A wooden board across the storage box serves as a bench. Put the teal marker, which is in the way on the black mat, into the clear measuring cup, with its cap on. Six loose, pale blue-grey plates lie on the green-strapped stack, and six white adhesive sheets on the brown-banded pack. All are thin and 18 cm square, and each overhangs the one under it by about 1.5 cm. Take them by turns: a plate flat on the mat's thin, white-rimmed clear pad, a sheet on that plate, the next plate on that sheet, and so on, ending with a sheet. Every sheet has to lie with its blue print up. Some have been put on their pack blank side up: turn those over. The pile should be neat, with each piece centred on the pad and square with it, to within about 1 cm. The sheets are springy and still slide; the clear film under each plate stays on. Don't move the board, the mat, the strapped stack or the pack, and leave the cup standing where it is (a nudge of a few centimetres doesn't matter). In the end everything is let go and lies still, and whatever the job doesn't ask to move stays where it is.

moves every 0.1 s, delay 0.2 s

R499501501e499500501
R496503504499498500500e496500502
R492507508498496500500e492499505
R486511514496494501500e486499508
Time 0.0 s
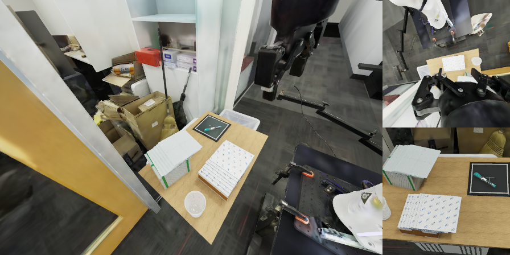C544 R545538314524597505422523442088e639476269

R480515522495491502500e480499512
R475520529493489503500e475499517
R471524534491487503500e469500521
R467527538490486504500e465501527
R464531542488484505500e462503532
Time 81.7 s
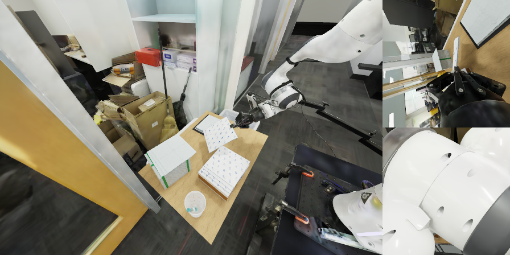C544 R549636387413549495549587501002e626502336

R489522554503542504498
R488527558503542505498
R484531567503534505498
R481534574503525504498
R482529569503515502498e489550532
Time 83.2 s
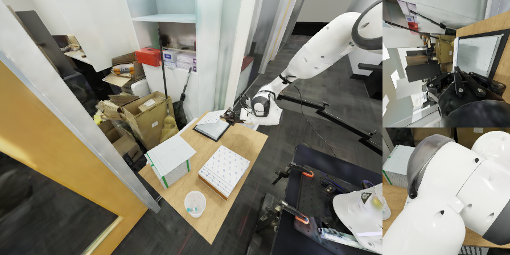C544 R542648424430543557533590473002e620519347

R499502501
hold
hold
R500498499
R500498499
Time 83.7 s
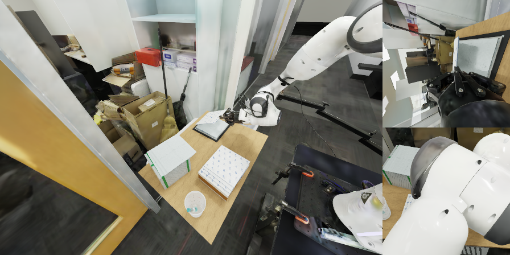C544 R542650426430543558533590473002e620521348

R501498499
R502498499
R502498500
R502498500
R502498500
R503509498
R505519497500502500498
R507529494
R508537491
R507536492
R506532494
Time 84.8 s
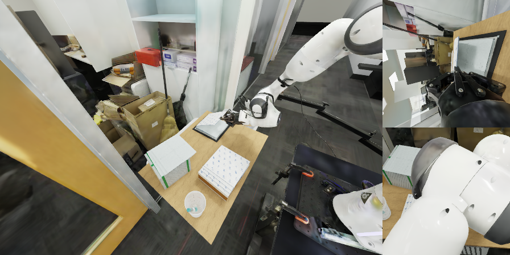C544 R543654425432544558534590471002e620522348

R503522498503500502498e506520510
R500512501503500502498e506515507
R498505504503500502498
R498501505502501503498
R498501504502501503498
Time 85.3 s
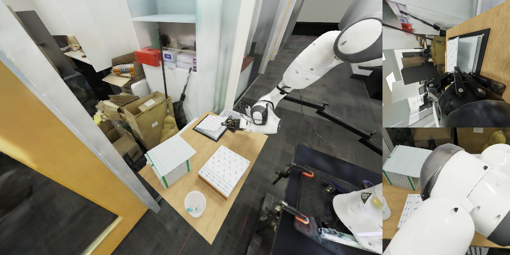C544 R546663421432546558535589471002e620527351

R498501503502501503498
R498502502501501503498
R499502502
R499502501
hold
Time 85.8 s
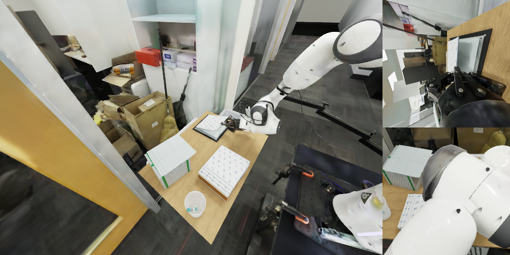C544 R545663422432543559533590472002e620529351

hold
hold
hold
hold
hold
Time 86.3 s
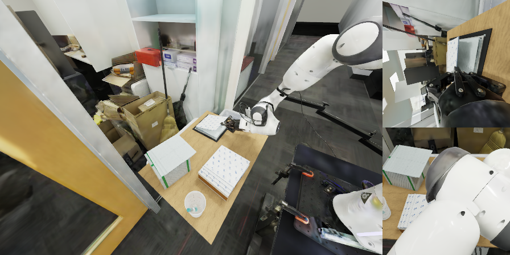C544 R545663423431542559532591472002e621530352

hold
R500499500500499500538
R499498501500499500538
R499504500500499500534
R500510499500499500524
R508512493500499499514
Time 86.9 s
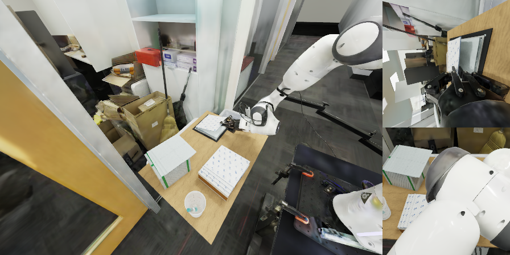C544 R545663423431542559532591472020e621530352

R515514487
R515499482e514493500
R512484478e517480495
R490470470500493500500
R469460462499487499500
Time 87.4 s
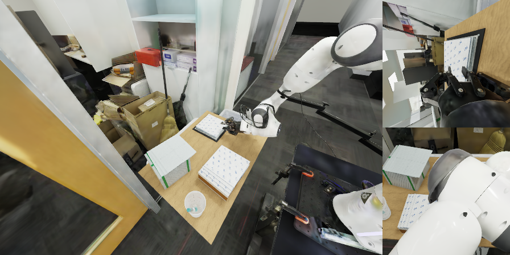C544 R547666420432543559533590472040e622530352

R455460457498475497500
R451465454497466495500
R455473458496461494500
R460479463495460494500e494491495
R461485468496461495500e492499498
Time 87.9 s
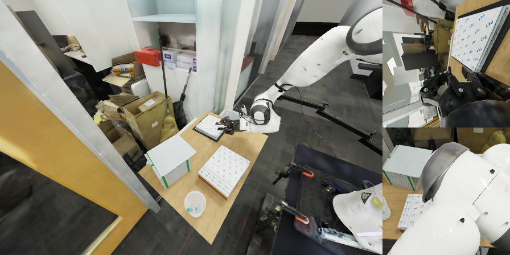C544 R533655408419543540539590482040e623524350

R460488470496461497500
R461491471497461499500
R458494470496461501500
R456497469496461503500
R457501469496461504500
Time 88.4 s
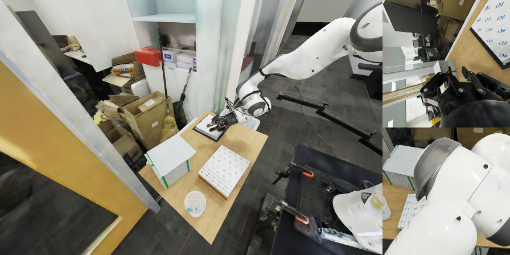C544 R517646395411544492544590505040e620524349

R450505465496463505500
R443508462495465505500
R443516462496476503500
R445524464497486500500
R458526471498493498500
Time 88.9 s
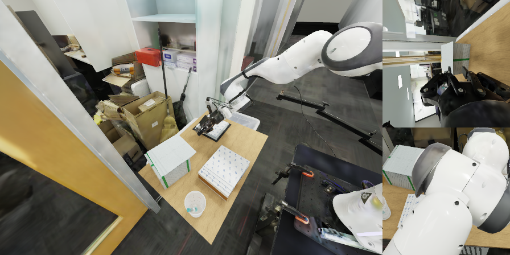C544 R498641380421535449528594520040e610535350

R470521479498496497500
R485514492499498497500
R494509502499500497500
R499506506499500497500
R500505505499500496500
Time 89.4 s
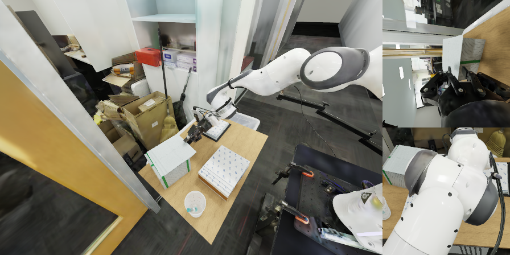C544 R484647369426532442524595522040e599545348

R500505503499500496500
R501506502499500496500
R501506501500500497500
R500505500
R500504500
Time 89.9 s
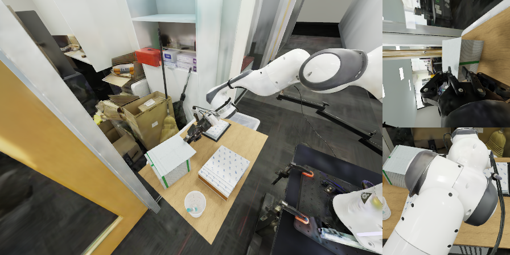C544 R484647370426533442526594521040e599546348

R499502500
hold
hold
hold
hold
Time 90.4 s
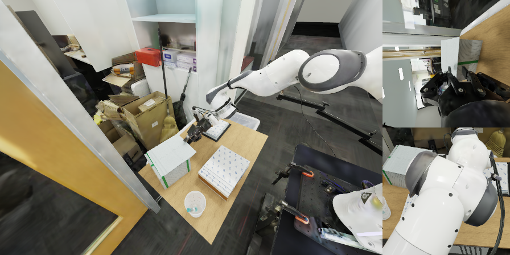C544 R484648370426534442527594521040e599546348

hold
hold
hold
R502500501500500500460
R502500501500499500460
R502499501500499500464
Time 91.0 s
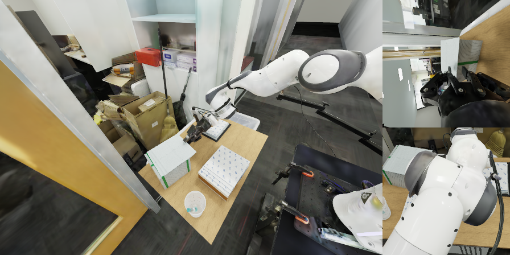C544 R483649370426535442527594521038e599546348

R501499500500499500475
R501499499499499500485
R501499498499499500494
R501484498499499500494
R501470498499499500495
